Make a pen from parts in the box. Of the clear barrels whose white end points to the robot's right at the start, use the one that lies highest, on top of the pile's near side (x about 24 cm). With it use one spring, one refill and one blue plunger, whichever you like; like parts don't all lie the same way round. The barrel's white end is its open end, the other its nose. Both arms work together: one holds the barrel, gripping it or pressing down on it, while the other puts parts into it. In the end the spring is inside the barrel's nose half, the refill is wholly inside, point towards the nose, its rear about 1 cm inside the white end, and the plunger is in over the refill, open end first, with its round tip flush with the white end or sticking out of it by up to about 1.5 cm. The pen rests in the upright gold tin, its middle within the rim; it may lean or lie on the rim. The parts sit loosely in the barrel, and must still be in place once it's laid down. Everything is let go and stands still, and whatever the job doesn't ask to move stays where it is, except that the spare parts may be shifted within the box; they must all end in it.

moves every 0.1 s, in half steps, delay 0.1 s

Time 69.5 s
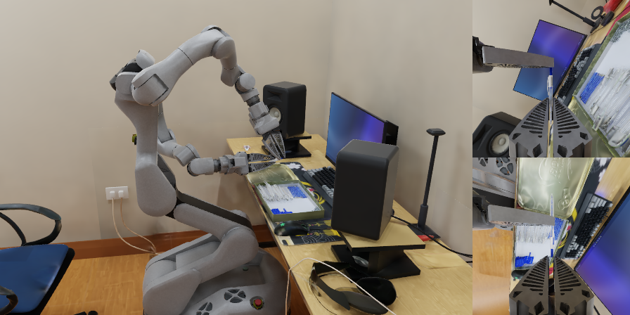C520 R546663698542585469586472542011e486547661 L543672718595504531510590458008e422659760

R504492493
R504496499
R503498503
R503498505
R503498505
R503498505
R501498502
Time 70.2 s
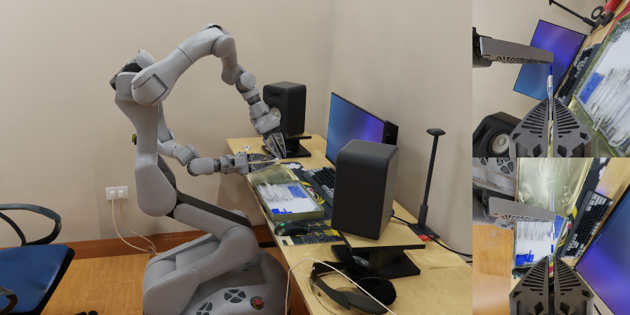C520 R547662696542585469587472542011e486546659 L543672718595504531510590458008e422659760

hold
hold
hold
R502504499502500501495
R505508497502500501495
R501508496500500500495
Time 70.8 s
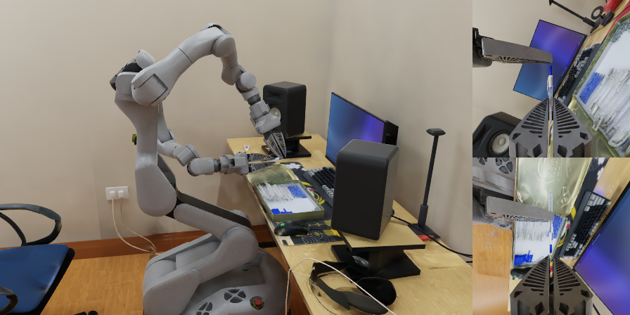C520 R548661696543585470586472542004e486546659 L543672718595504531510590458008e422659760

R498510499
R498510501
R497510503
R497508503
R497506503
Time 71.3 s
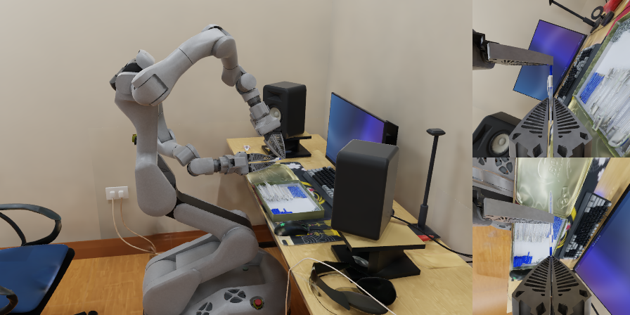C520 R548663697543585470586472543000e487547659 L543672718595504531510590458008e422659760

R497504503
R495504503
R495504503
R495506503
R495506505
